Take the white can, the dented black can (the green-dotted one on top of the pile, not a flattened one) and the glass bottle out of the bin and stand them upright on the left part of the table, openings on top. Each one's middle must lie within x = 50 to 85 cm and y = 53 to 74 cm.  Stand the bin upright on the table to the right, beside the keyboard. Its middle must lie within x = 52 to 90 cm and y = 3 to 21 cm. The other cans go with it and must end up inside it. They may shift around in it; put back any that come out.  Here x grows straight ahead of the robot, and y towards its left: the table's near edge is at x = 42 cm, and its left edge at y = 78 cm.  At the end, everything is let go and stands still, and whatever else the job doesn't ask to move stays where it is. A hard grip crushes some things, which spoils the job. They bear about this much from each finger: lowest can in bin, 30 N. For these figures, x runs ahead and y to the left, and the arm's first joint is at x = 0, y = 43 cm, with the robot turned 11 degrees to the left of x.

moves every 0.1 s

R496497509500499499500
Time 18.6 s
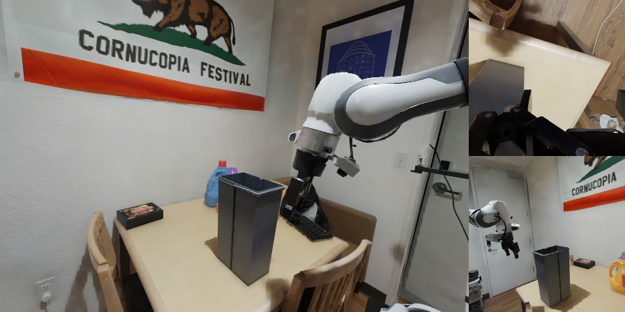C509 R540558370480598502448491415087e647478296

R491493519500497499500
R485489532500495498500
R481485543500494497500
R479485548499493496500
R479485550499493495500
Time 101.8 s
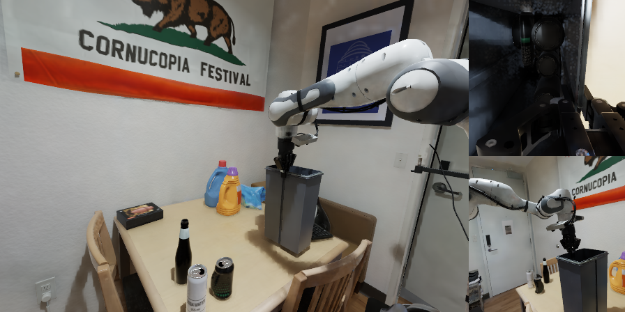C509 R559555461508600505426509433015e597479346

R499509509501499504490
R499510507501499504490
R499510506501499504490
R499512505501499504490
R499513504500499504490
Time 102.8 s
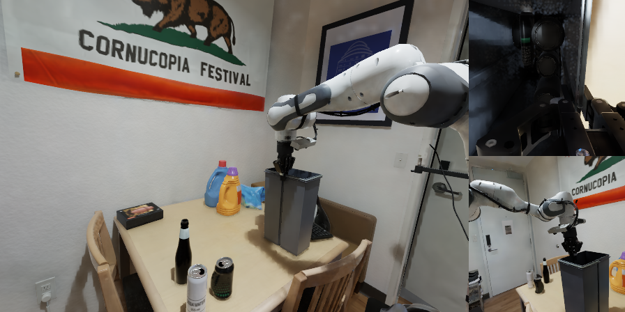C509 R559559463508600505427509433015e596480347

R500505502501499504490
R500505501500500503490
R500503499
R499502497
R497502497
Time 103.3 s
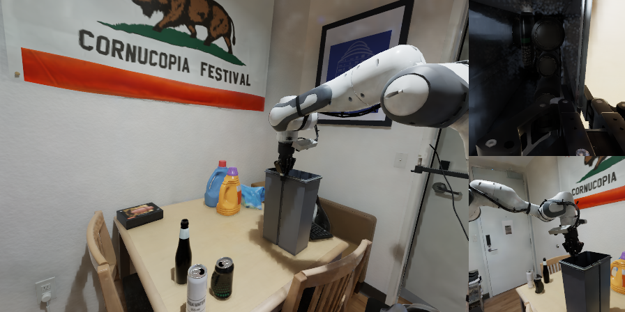C509 R560560464506600505426508433015e596480347

R497502496
R498502497
R499502497
R500502498
R500502498
R500502498
R500502498
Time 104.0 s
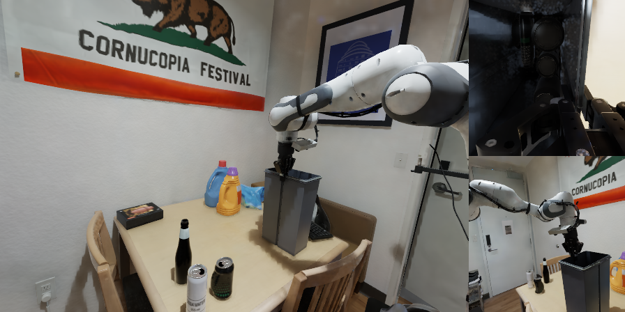C509 R559560464505600505427508432015e597480347

R500501498500500500540
R500501498500500500540
R500499498500500500540
R501497500500500500535
R502485502500500500525
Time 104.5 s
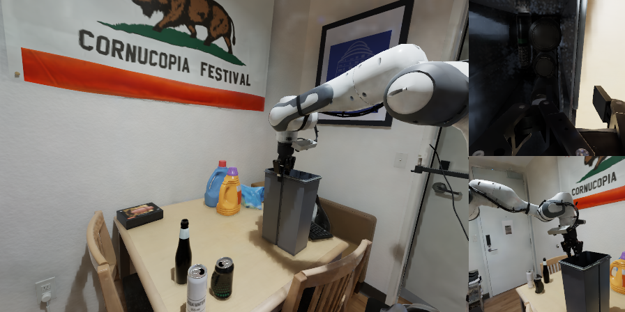C509 R559560463505600505427507432050e597480347

R502475502500501500515
R502458502500501499506
R503445502
R503444502
R504449503
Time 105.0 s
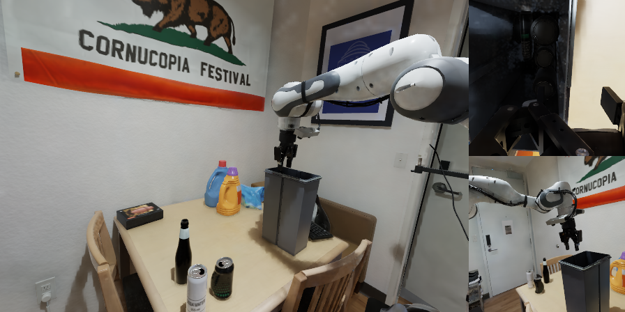C509 R558547462503600506427506432061e599479345

R504467504499501497500
R504483505499500497500
R504494505499500497500
R504498504499500496500
R504499504499500496500
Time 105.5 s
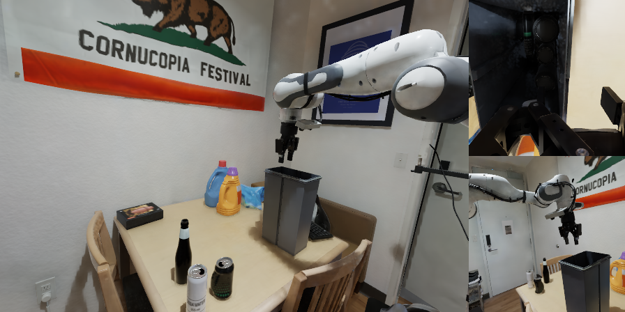C509 R558539462502600506427506432061e599479345

R504499504499500496500
R503498505499500497500
R503498506
R502499505
R501499503
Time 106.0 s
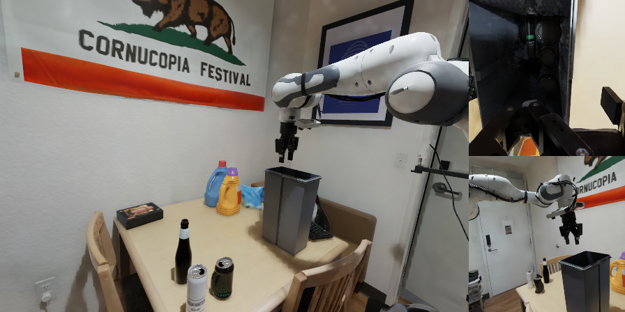C509 R559539463504600505427507432061e598480347

hold
hold
hold
hold
hold
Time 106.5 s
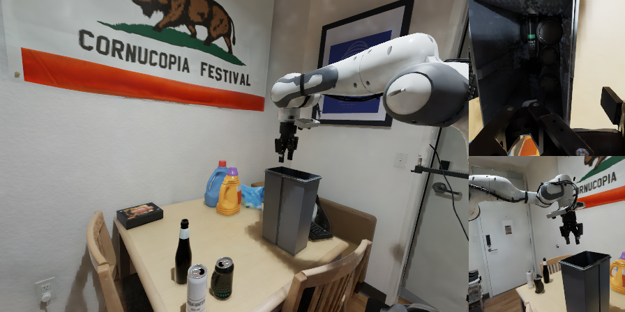C509 R559539463505600505427507432061e597480347

hold
hold
hold
hold
hold
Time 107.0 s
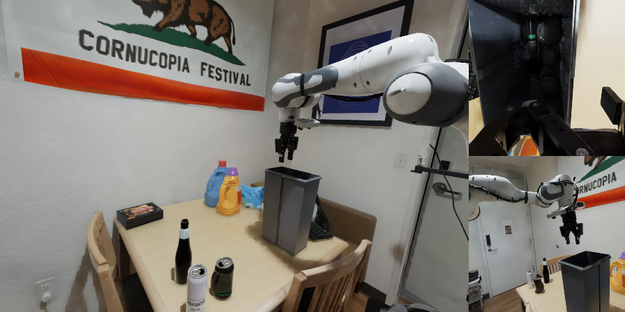C509 R559539463505600505427507432061e597480347

hold
hold
hold
hold
hold
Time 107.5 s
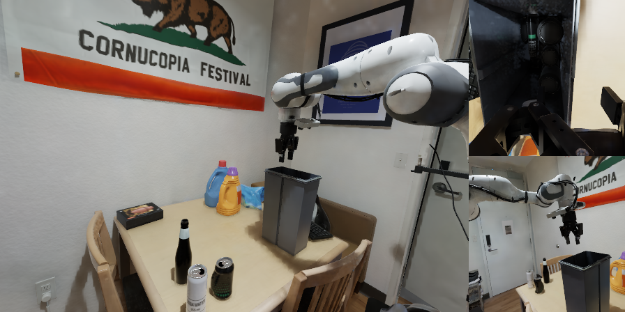C509 R559539463505600505427507432061e597480347

hold
hold
R500501498
done
